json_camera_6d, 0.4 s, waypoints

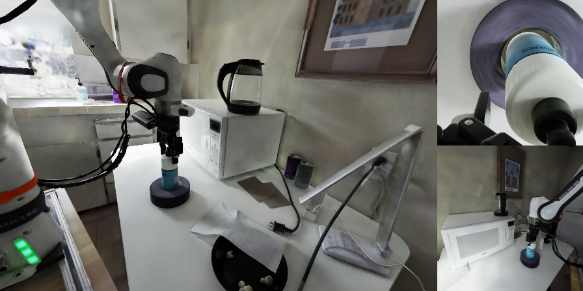R -184 51 648, -8 93 35, -66 -31 68, 88. Camera 460, 6 -93 -37
{"arm": {"position": [-0.184, 0.051, 0.648], "rotation": [-0.744, 0.179, -0.643, -0.663, -0.315, 0.679], "gripper": 0.088}}

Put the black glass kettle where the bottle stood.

{"arm": {"position": [-0.161, -0.076, 0.620], "rotation": [-0.777, 0.220, -0.589, -0.628, -0.318, 0.710], "gripper": 0.088}}
